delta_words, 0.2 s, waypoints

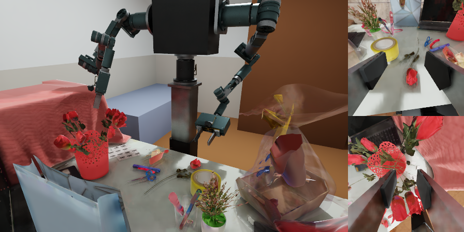R -353 272 898, -30 94 -16, -32 6 95, 30. L 134 434 859, -50 43 -75, -83 1 56, 59. Base. Head 0 58. Camera 569, 0 34 94, 100 0 0

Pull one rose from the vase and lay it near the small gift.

R right 4 up 13 away 2 tipaway 0 close 1 L tipaway 0 open 1 B500500500 E500499
